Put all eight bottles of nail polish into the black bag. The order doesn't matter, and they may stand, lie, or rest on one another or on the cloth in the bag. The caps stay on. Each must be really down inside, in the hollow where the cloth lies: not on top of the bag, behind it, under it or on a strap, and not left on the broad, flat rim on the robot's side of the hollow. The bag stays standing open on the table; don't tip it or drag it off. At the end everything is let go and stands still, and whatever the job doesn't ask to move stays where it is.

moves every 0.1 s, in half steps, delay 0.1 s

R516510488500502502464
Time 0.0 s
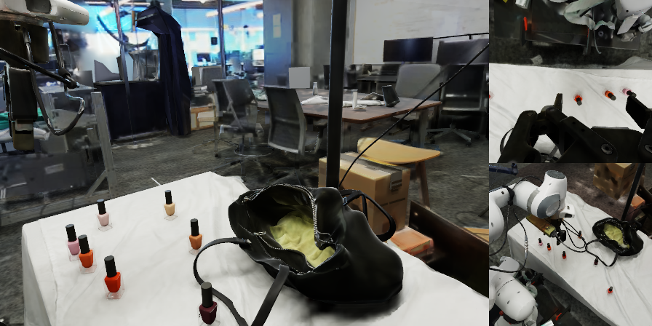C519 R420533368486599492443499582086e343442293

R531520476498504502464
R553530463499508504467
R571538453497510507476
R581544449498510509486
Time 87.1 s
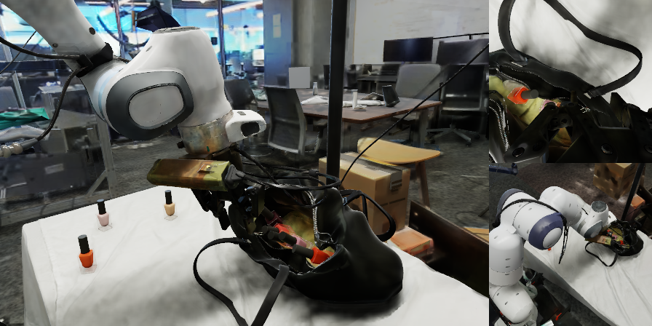C519 R494580389518597513416509554050e403448331

R408498511486534530500
R413498514486536530500
R420498516486536530500
R425498523486536530500
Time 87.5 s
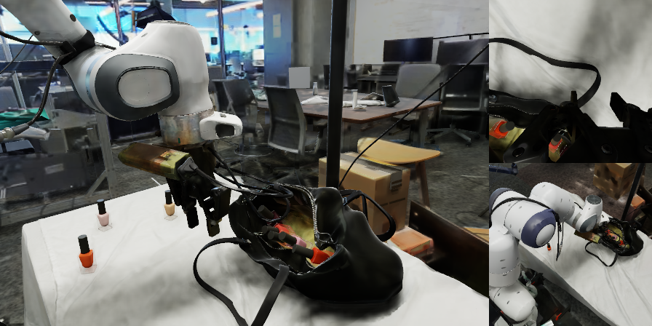C519 R478580389504600503427501568050e398446331

R429498529486536530500
R427500537487536532500
R426500544489536533500
R425504548489536533500
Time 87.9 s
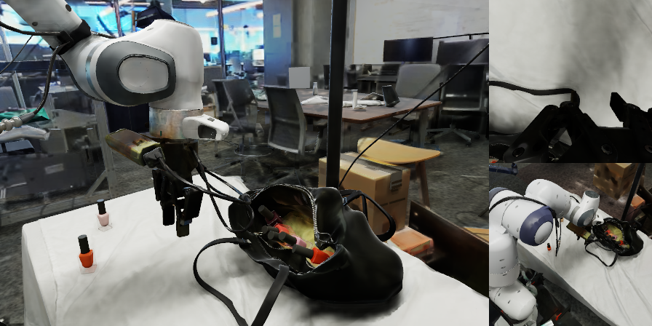C519 R465579390488599494441498581050e396446332

R426508552489536533500
R425512556489536533500
R423514559490538535500
R421516559490536535500
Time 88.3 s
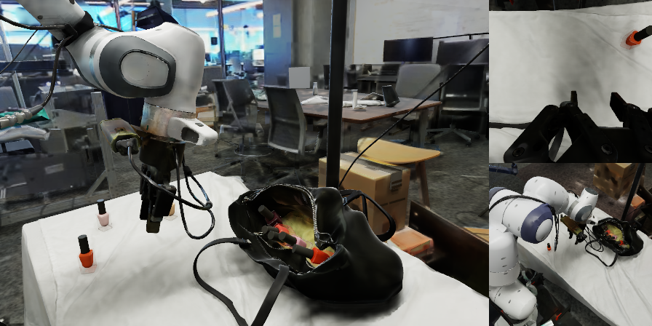C519 R452578393471595490457497590050e396446335

R419516560491536533500
R419516560491534531500
R421516557492530528500
R446514549497522521500
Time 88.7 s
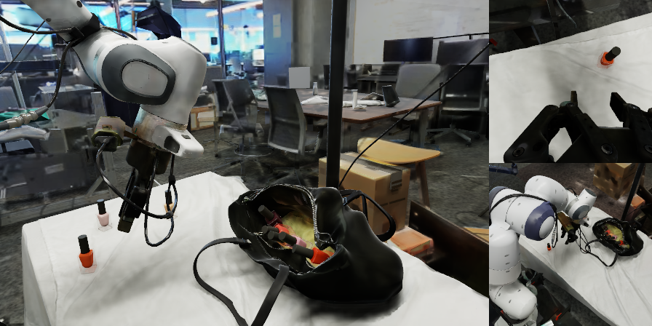C519 R438579398455589490475499597050e398448337

R453514544498518519500
R458514539500516516500
R457514537500516516500
R461516534501514514500
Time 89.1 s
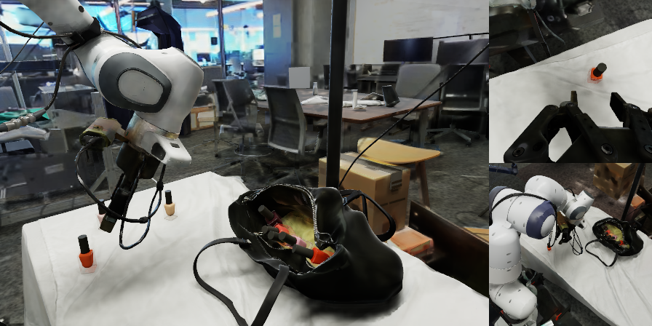C519 R431580400448585491483501599050e398449339

R464516531501510512500
R469516526502508510500
R473516525502508508500
R475516524504508507500
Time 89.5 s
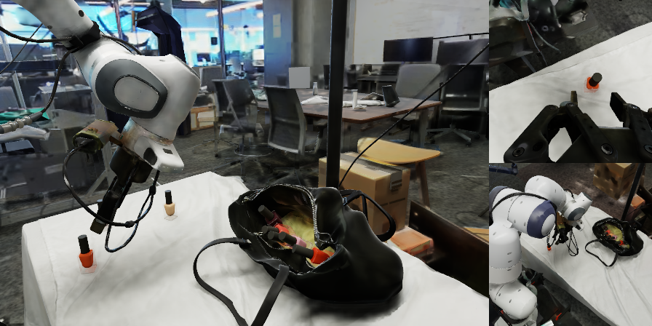C519 R426581401444583491487502599050e398449340

R477516524504508507500
R479516525504506507500
R483516526505506505500
R488514527505506505500
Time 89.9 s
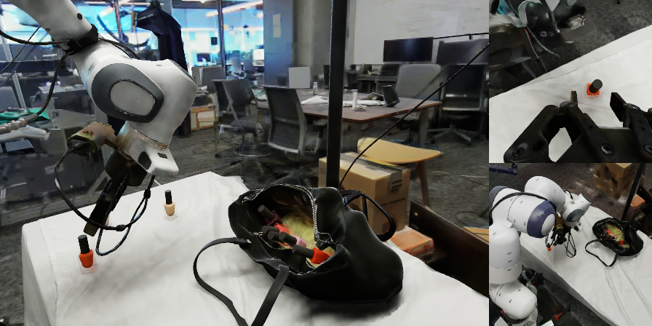C519 R423582401442581491489503599050e398449340

R492512527505504503500
R496512528505504503500
R496512528505504503500
R498512527507504503500
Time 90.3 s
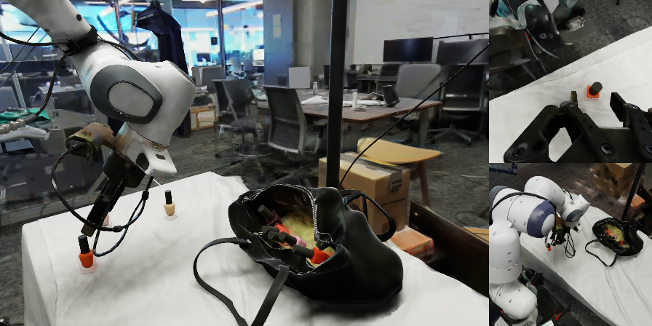C519 R422582401442581491489503599050e398449340

R501512524504504501500
R504510519
R507506513
R508502506
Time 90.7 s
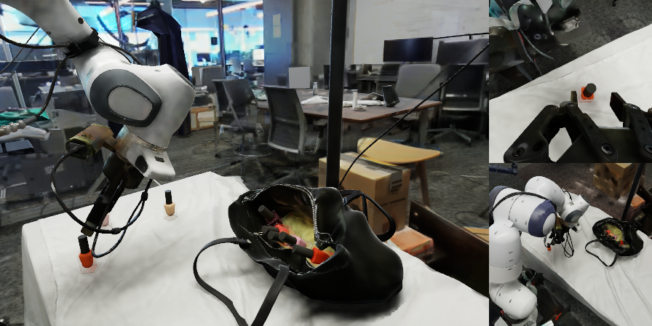C519 R421583404441580493491501600050e399450341

R507500503
R504498499
hold
hold
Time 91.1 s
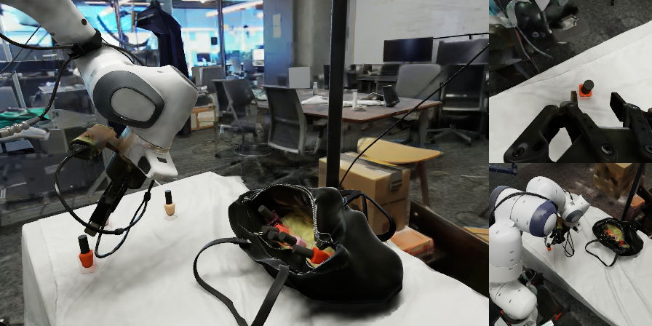C519 R422584404441581494492501600050e399451341

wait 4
R487514497
R478526495
R478528495
R476532495
R476532495
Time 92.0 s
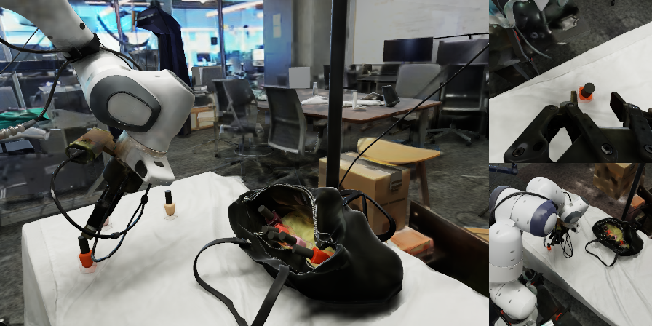C519 R420586404441580494491501600050e400451342

R478530495
R481526496
R485520497
R485518497502498500488
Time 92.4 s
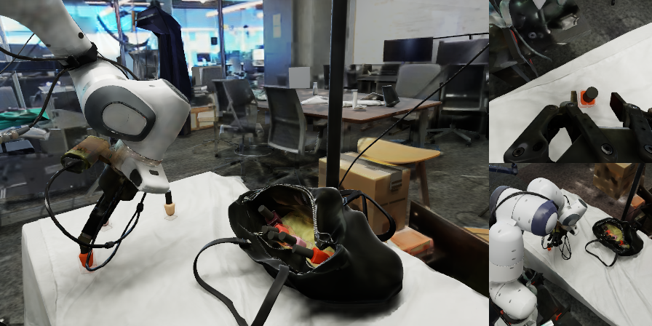C519 R417590404441580494492501600050e400452343

R485518497502498500488
R483520498502498500490
R483520498
R487516497
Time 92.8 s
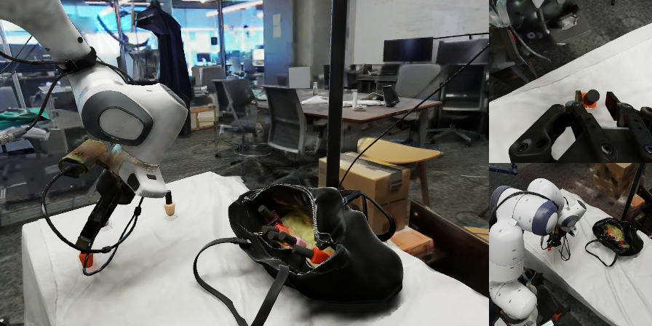C519 R416591404440580494492501600038e400452343

R491512498
R493508497
R493506497
R493506497
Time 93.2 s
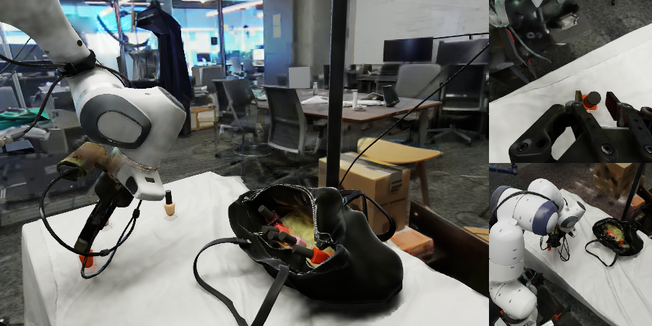C519 R415592404440580494492501600038e401452344

R493506497
R495506497
R498504498
hold
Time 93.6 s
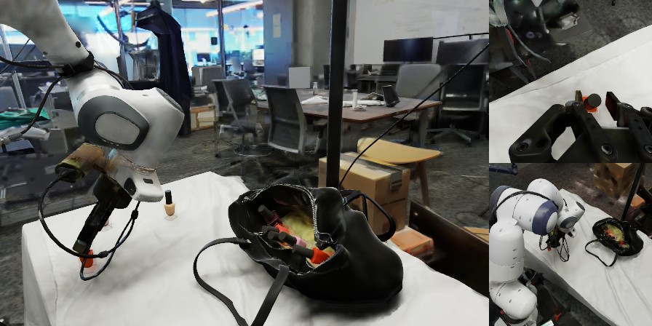C519 R414593404441580494491501600038e400452344

hold
R503498497
hold
hold
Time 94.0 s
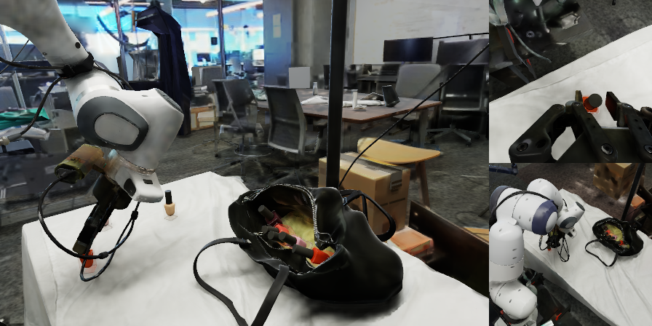C519 R414593403441580494491500600038e400452344

hold
hold
hold
R500498500500500500462
R500498500500500500462
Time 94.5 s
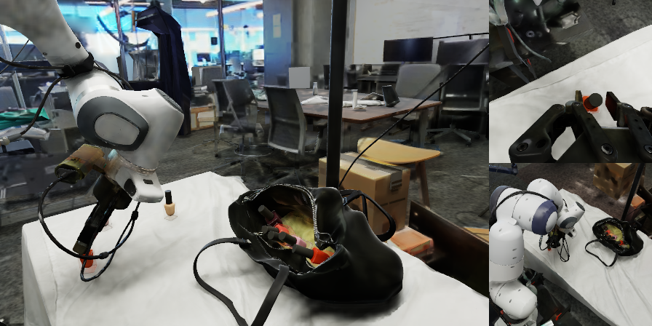C519 R415593403441580494491500600037e400452344

R500498500500500500465
R500498500500500500474
R500498500500500500483
R500498500500500500483
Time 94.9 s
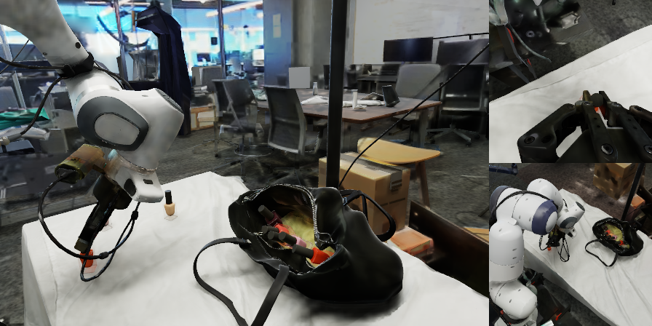C519 R415593403441580494491500600017e400452344

R500498500500500500483
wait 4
R510484498
R518468496
R541454493503496493490
R559444488504492489490
R576444482507486484490
R583446479506484480490
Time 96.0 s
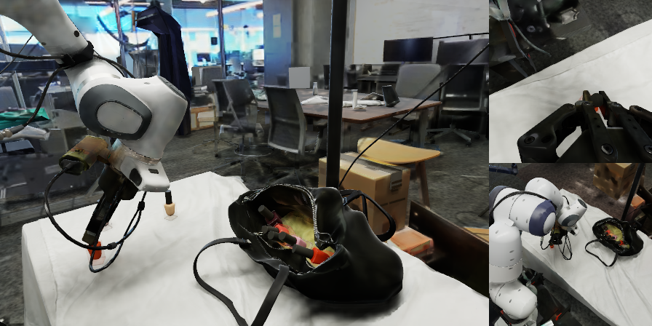C519 R420588404445583497491498600017e398450341

R587452476507482478490
R588458474509480475490
R591464475510480471490
R595468478511480467490
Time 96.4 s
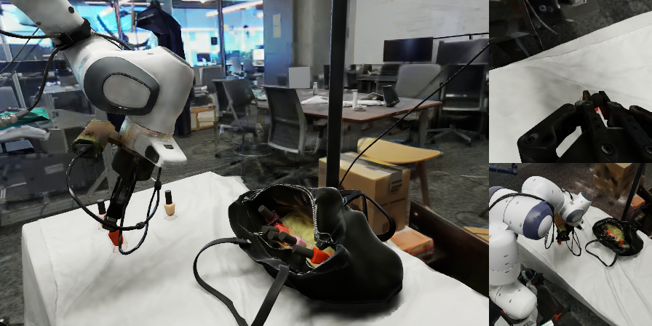C519 R433581402455589497483494598017e395447337

R595472478510478465490
R593474477512478464490
R591474475512476462490
R592474473512476462490
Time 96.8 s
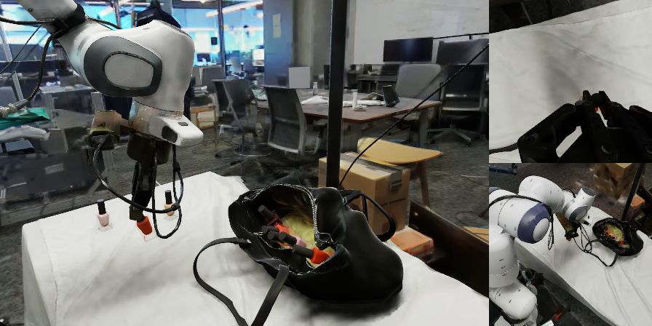C519 R447576400471596501472491596017e393445333

R592474473512476462490
R592474473514476462490
R592476473513476460490
R590476473513476460490
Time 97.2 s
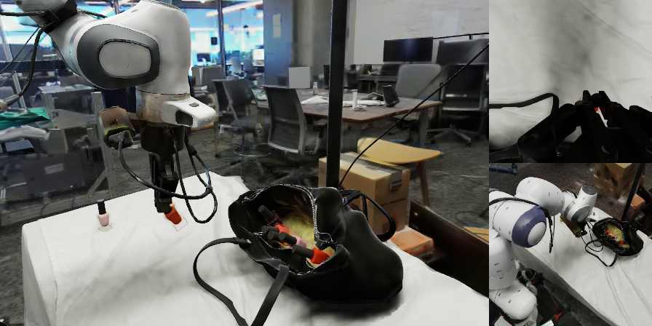C519 R461571398489599507460489591017e391443329

R590476473512476462490
R589474475512476462490
R591474477510476463490
R591476477510478465490
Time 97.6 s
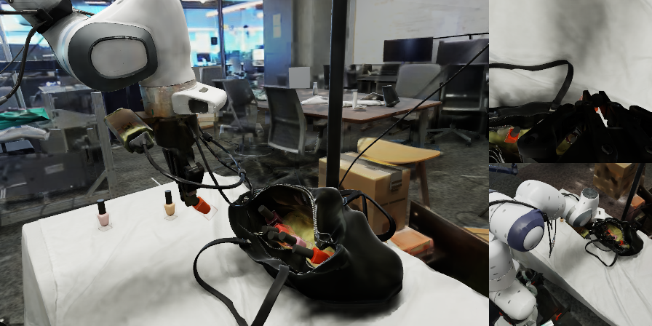C519 R475567396507599515449491586017e390442326

R591478477509478467490
R590480479507480470490
R565486487505486478490
R557492491504488483490
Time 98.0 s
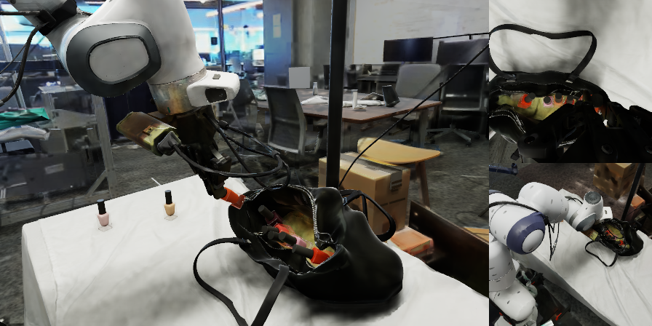C519 R488563393521595521441495580017e390442325

R554498496505488485490
R555502498505490487490
R551504499504492489490
R548508501502492491490
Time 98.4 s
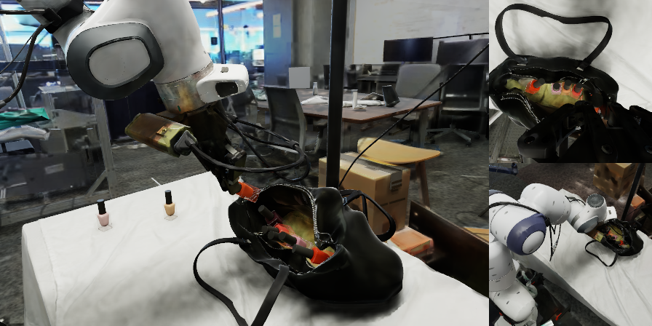C519 R494560391527593525437497578017e391442324

R543508507502494491490
R541508509503494493490
R540510511503494493490
R540510511503494495490
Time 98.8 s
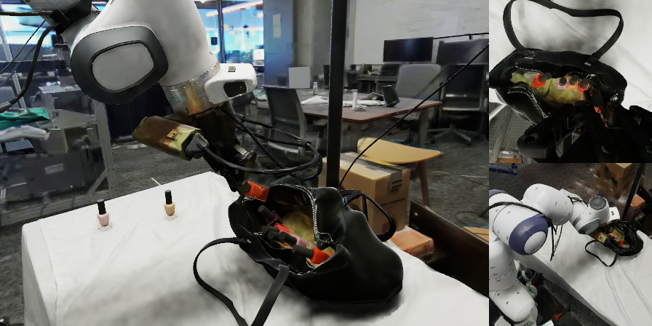C519 R498560389529592526436499576017e393442325

R539510509501494494490
R535510510501496496490
R527510510
R523510511
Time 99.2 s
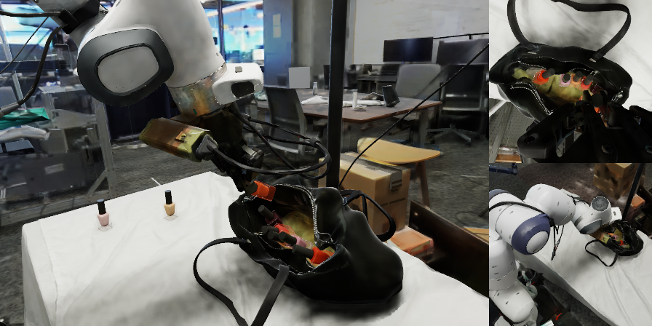C519 R501560389530591527435499576017e394443325

R519508512
R519508512
R517508512
R517508511
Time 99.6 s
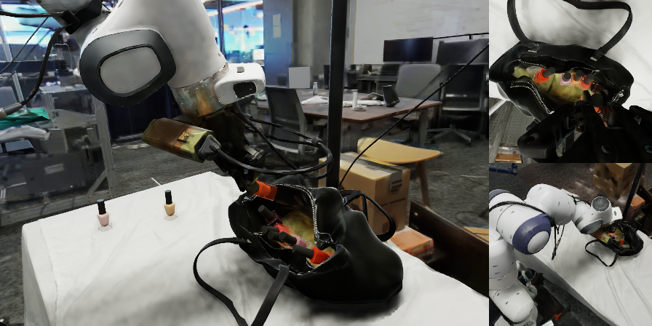C519 R501560390530591527434499575017e395443326

R512508506
R507504503
hold
hold
